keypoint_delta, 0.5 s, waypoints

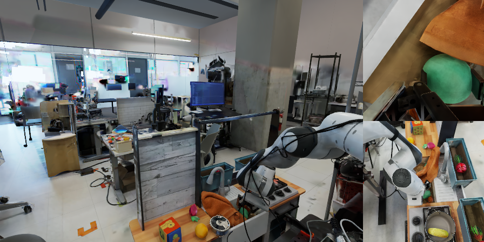R 373 784 945, -29 95 12, -88 -31 35, 55. Camera 886, 0 22 97, 100 0 0

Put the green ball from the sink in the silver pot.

R513375488474488519546515492
